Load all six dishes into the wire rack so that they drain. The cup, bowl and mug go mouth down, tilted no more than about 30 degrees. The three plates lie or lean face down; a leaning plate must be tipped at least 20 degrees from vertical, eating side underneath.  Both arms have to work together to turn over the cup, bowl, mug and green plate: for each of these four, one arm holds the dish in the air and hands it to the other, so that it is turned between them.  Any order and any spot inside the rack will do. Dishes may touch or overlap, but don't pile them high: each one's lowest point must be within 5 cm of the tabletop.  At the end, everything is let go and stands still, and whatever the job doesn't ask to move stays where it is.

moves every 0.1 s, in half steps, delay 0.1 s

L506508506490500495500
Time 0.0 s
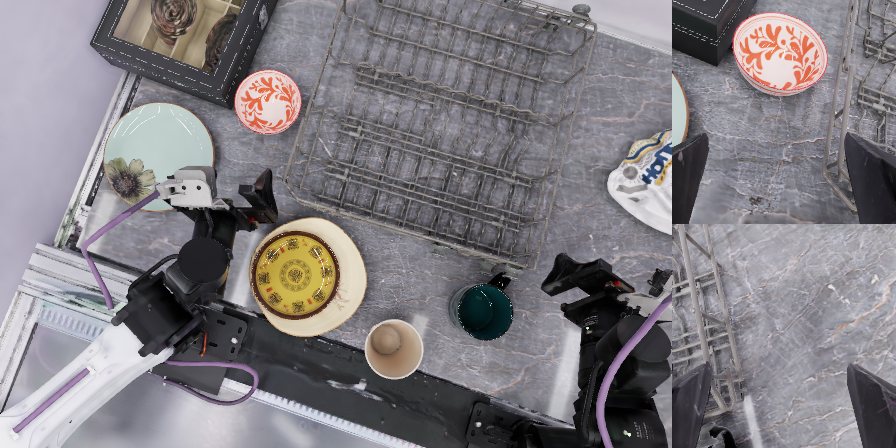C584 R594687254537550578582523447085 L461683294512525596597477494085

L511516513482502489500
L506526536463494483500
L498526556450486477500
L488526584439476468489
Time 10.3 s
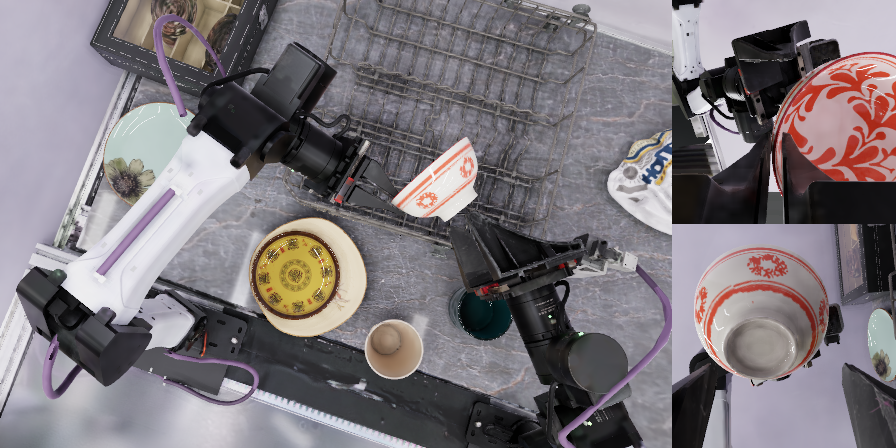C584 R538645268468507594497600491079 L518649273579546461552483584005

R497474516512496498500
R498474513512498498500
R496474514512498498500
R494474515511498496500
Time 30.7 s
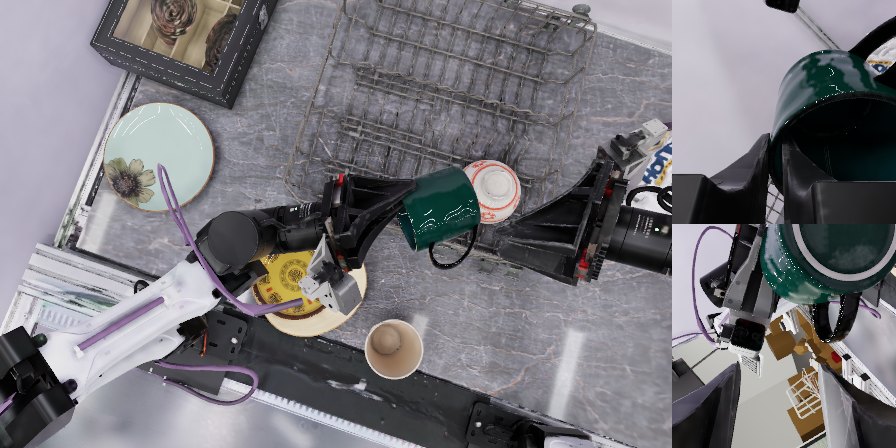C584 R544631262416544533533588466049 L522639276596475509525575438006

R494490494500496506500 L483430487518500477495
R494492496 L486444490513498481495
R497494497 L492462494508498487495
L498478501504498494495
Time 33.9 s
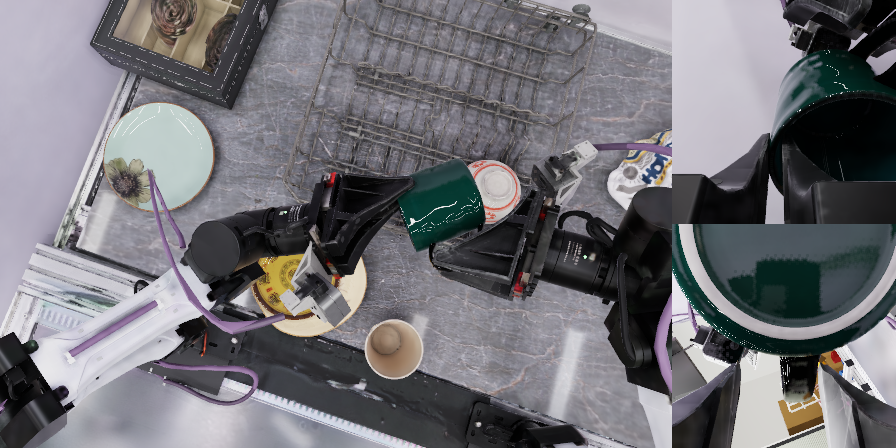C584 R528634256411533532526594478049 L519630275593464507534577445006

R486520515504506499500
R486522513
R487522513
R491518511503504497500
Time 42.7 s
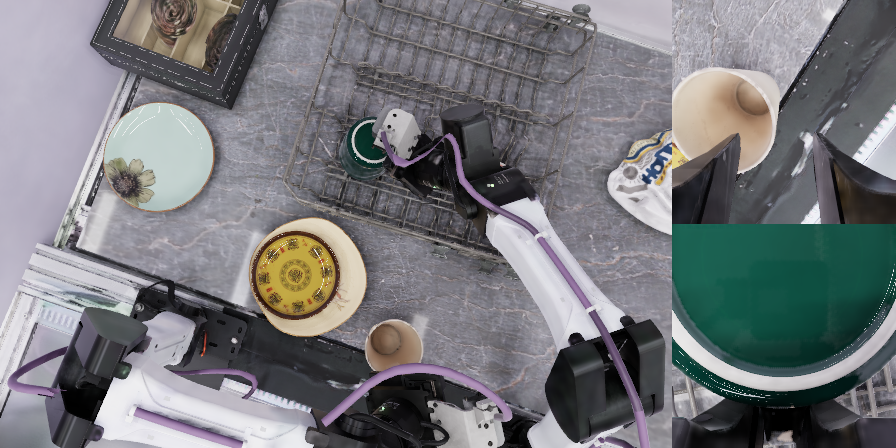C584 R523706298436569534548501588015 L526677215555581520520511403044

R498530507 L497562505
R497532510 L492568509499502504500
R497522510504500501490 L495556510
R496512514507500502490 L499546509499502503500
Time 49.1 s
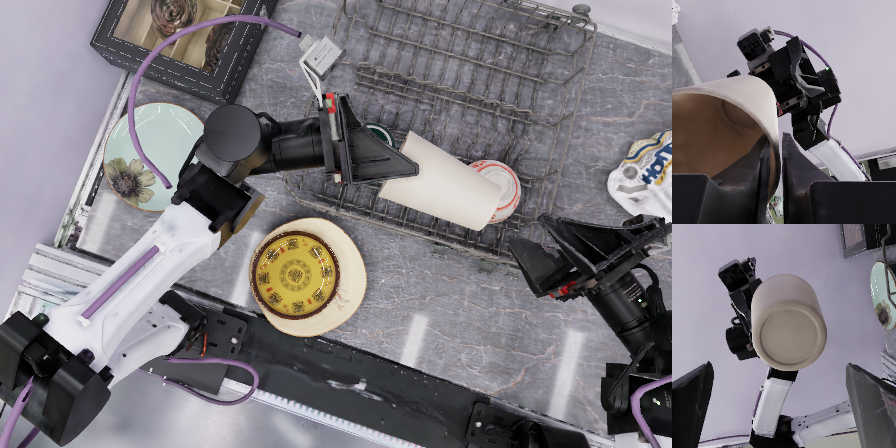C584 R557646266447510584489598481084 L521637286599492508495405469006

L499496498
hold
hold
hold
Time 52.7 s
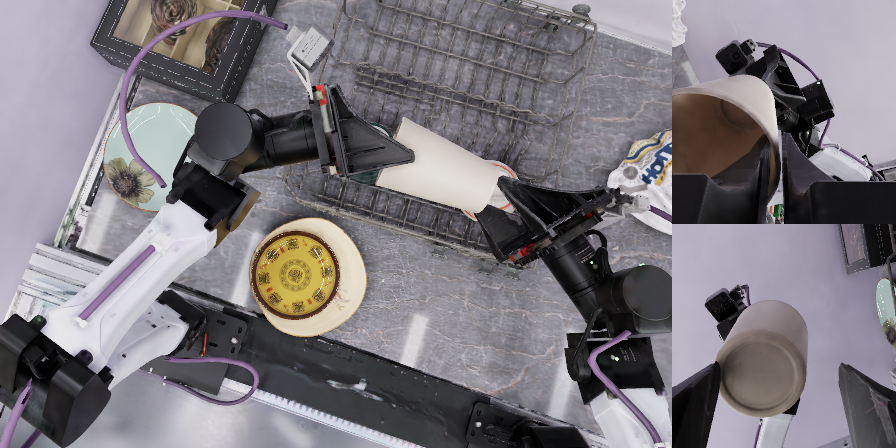C584 R548649278451510587486597480061 L520636290599491514496405468006

R453476480506478500460 L509494476504512499495
R452474478508478499460 L509494476504512499495
R452466478511478501472 L509498476502512499495
R457464479511478502500 L509498478500512500495
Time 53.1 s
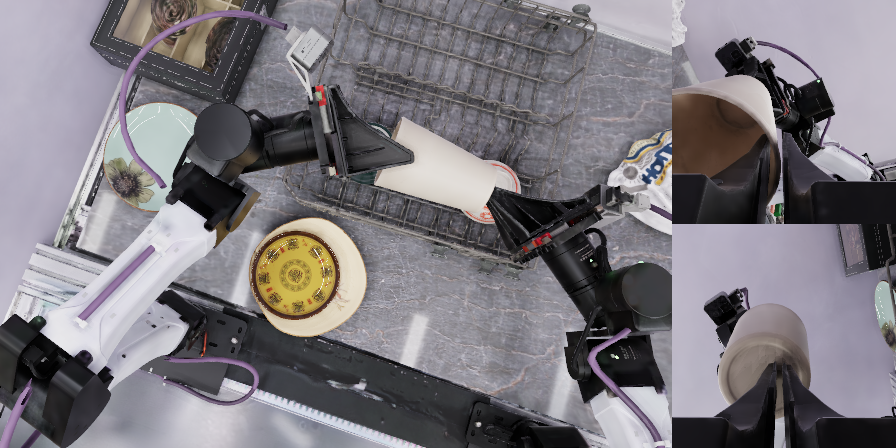C584 R548650279451512586486597479002 L520636290599490514495406467006

R457464479511478502500 L507498478500512500495
R457464479511478502500 L507498478500512500495
R457464479511478502500 L509498478500512500495
R457464479511480502500 L509498478500512500495
R457464479511478502500 L507498478500510500495
R457464479511478502500 L507498478500512500495
R457464479511478502500 L509498478500512500495
R457464479511478502500 L509498478500512500495
R457464479511478502500 L507498478500512500495
R457464479511480502500 L508498480500510500495
R457464479511480502500 L509498478500512500495
R457464479511478502500 L509498478500512500495
R457464479511478502500 L507498478500512500495
R457464479511478502500 L507498478500512500495
R457464479511480502500 L509498478500512500495
R457464479511480502500 L509498478500512500495
R500500500500500500500 L509498478500512500495
L509498478500512500495
L508498480500510500495
R496498499 L507498478500512500495
R498498494500496500500 L507498478500512500495
R499496490500494500500 L508498480500510500495
R506492481503490501500 L508498480500510500495
R511488475503486503500 L508498480500510500495
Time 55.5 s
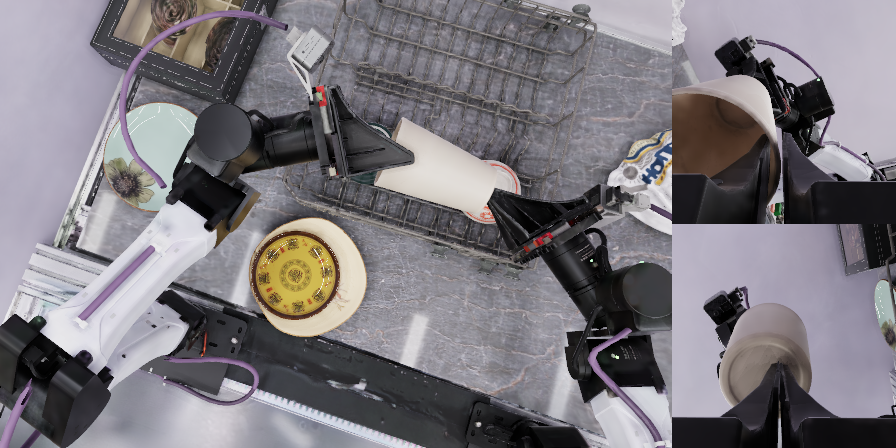C584 R548650278450512586486597479000 L520636289599490514495406467006

R518486471506484504500 L505498484500510500495
R516484467506484506500 L502498493
R514484468508486506500 L499498503
R512482473508490506500 L497496516
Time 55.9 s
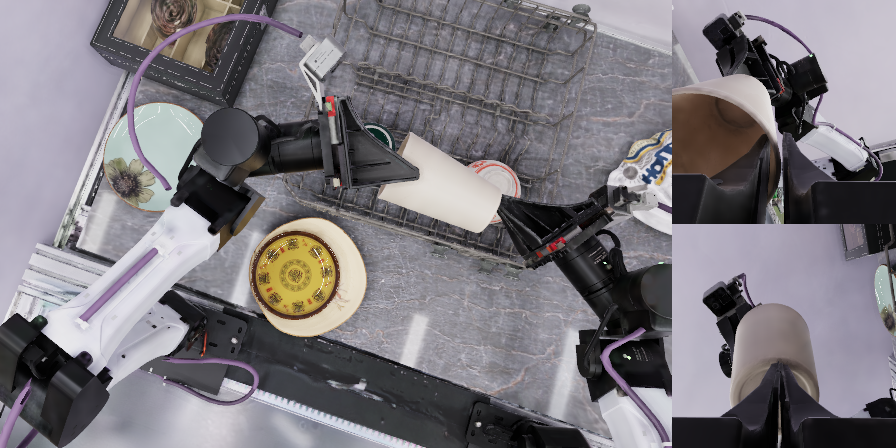C584 R550650276445511583486597478000 L521636284599491506493406467006

R513480477508490506533 L497496522501490497495
R516480480508492506533 L496496527501486497495
R520484478508494506528 L497496528501484497495
R518490483506496504500 L496494527503486497495
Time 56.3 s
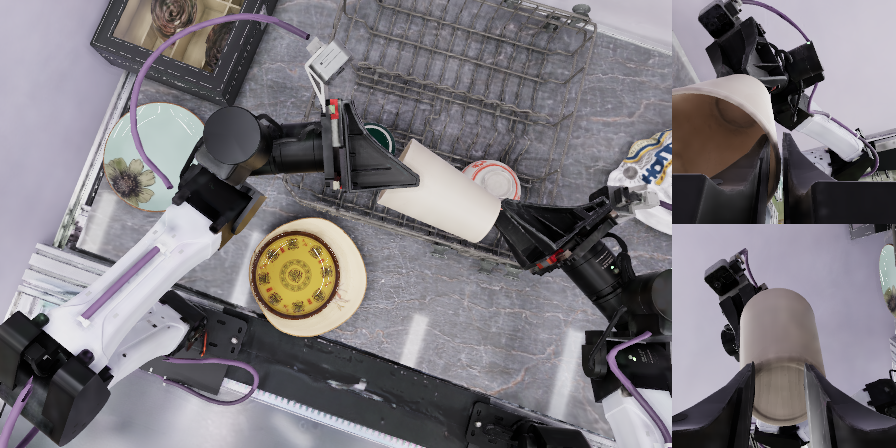C584 R551648273439507579486597480032 L522636283600491502492405469006

R516494486504498505540 L496494525504486499495
R518494490502500506540 L496496520504490499495
R518496492501502504540 L497496516502492499495
R518498496499504504515 L497498510
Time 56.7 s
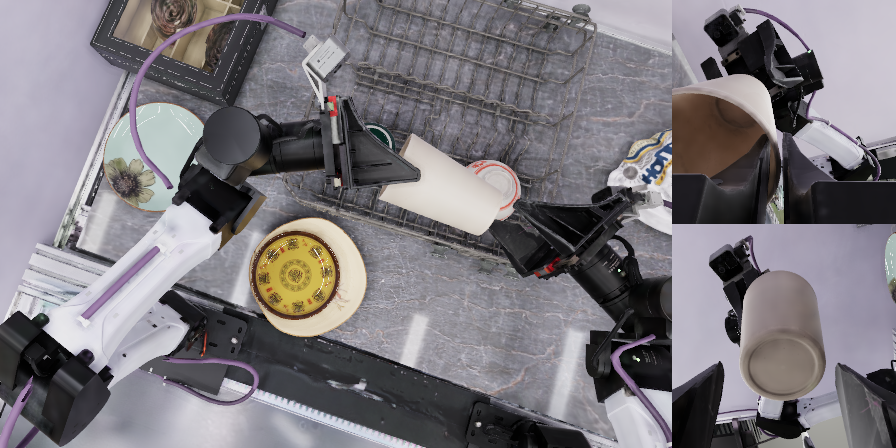C584 R552647271436505577485597481073 L522636285599491506493405468006

R514500497499504503510 L496498508
R512500498499506503500 L497498503
R515500499499506503500
R515500501499506503500
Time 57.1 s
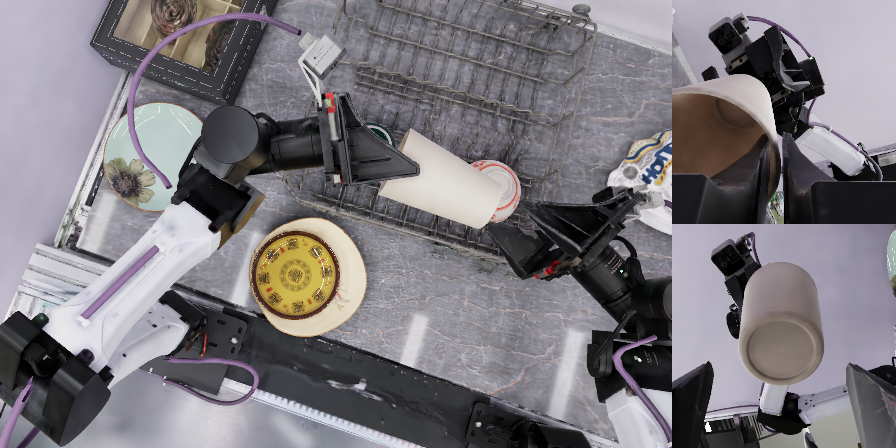C584 R552647271435504576484597481084 L521636286599490508493406468006

R513500500499506503500
R508498499
R502496499
R503496501
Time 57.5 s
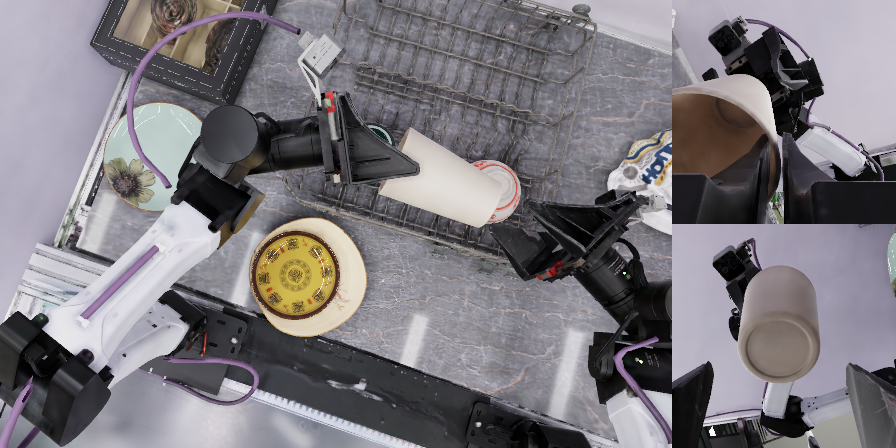C584 R554648270436504577483597481084 L521635286599490508493406467006

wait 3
R499498504502502499500
R498498507504504499500
R492498509503506497500
R485498511503506497500
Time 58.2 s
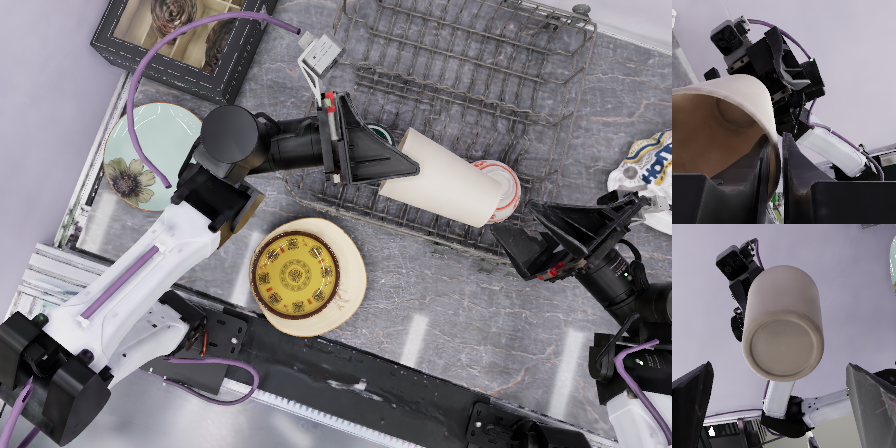C584 R554647271437503578483597482084 L521635286599490508493406467006

R487500511503506497500
R482500508
R484500508
R483500506
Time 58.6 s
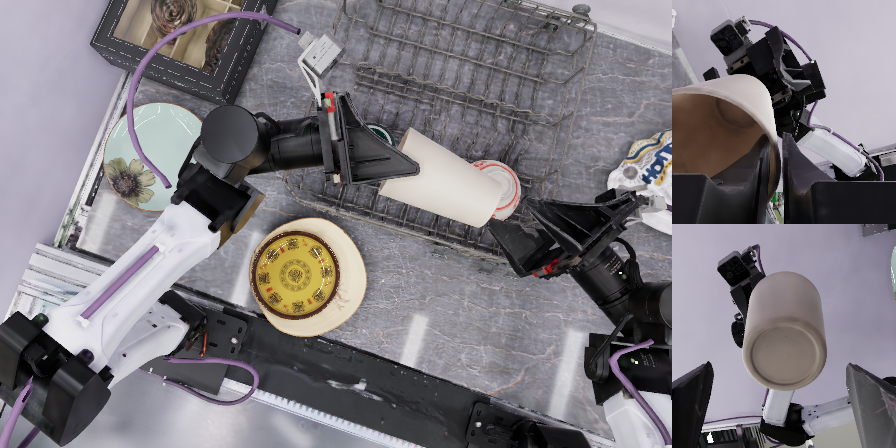C584 R552647272439503579483597483084 L521635286599490508493406467006

R483500506503502497500
R485500505
R489500504
R492500503
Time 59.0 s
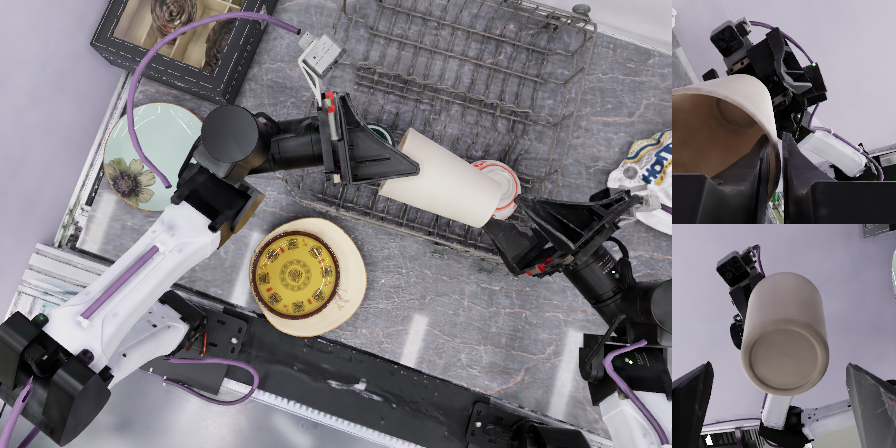C584 R551647272439503580483597483084 L521636286599491508494406467006

R494500502
R494502502
R494502502
R496502501
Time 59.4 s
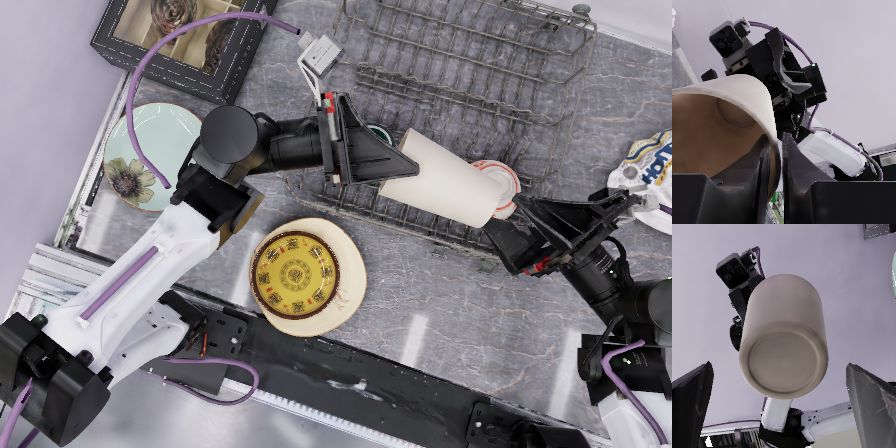C584 R550647272440503580483597484084 L521635286599490508494406467006

hold
hold
hold
hold
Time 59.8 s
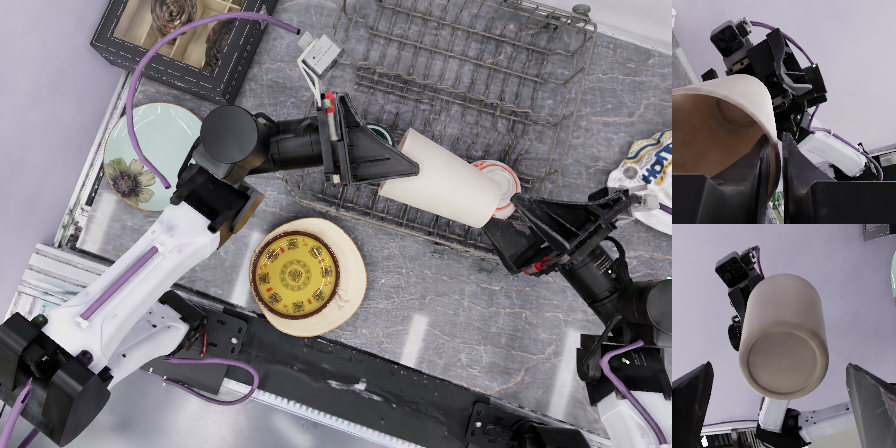C584 R550647272440502580484598485084 L521635286599490508494406467006

R497502503
R496502506
R490502508
R487500511498502501500
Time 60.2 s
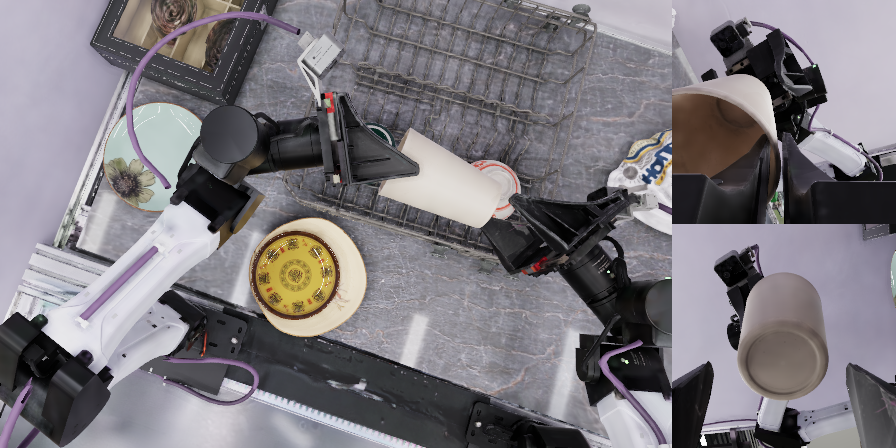C584 R549647272440503580484598485084 L521635286599490508494406467006

R479498513496502501500
R476494517
R477494518
R481490519497502503500
